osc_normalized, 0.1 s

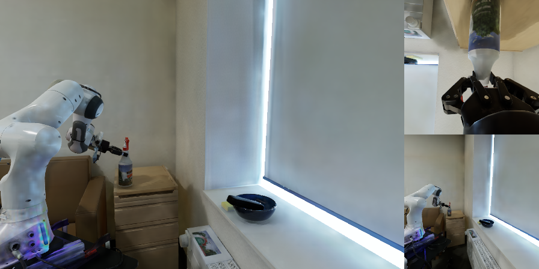R 724 288 209, 69 -59 -42, 65 76 1, 43. Camera -391 -813 538, 89 45 -13, 45 -89 1

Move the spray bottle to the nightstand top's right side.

[-0.003, 0.000, -0.001, 0.000, 0.000, 0.000, 0.92]
